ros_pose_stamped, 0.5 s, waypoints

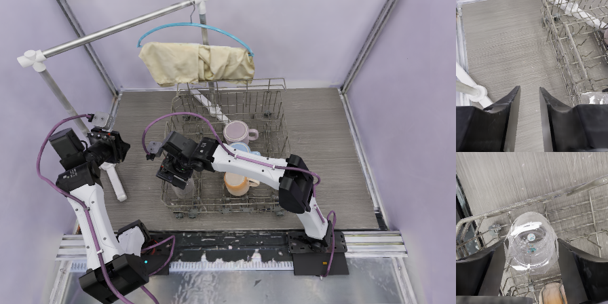R 206 177 166, 16 60 -78, 97 -26 0, 68. L 269 344 271, 87 -23 -44, -25 -97 1, 28. Camera -161 -8 953, 50 1 -87, -1 -100 -2
right_pose: {position: {x: 0.2057, y: 0.1772, z: 0.1661}, orientation: {x: -0.750, y: -0.574, z: -0.263, w: 0.200}}
right_gripper: {position: 0.0682}
left_pose: {position: {x: 0.2695, y: 0.3438, z: 0.2711}, orientation: {x: 0.842, y: -0.103, z: 0.525, w: 0.070}}
left_gripper: {position: 0.0282}

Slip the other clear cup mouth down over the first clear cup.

right_pose: {position: {x: 0.2056, y: 0.1783, z: 0.1655}, orientation: {x: -0.750, y: -0.575, z: -0.261, w: 0.197}}
right_gripper: {position: 0.0862}
left_pose: {position: {x: 0.2695, y: 0.3438, z: 0.2711}, orientation: {x: 0.841, y: -0.103, z: 0.526, w: 0.070}}
